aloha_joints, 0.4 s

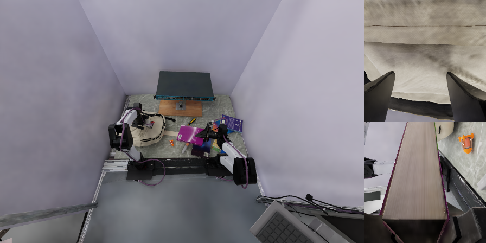R joints 2 56 13 17 -67 67, 175 -129 164, 30 94 -17, -6 -15 -99, 28. L joints 2 95 68 -55 -4 108, 333 363 91, 13 6 -99, -96 27 -11, 70. Camera -180 12 975, 51 -3 -86, -2 -100 3
[0.042, 1.666, 1.182, -0.955, -0.061, 1.888, 0.80, 0.042, 0.973, 0.222, 0.293, -1.174, 1.161, 0.32]

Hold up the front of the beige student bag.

[-0.067, 1.631, 1.109, -0.989, 0.008, 1.781, 0.80, 0.042, 0.973, 0.222, 0.293, -1.174, 1.161, 0.00]
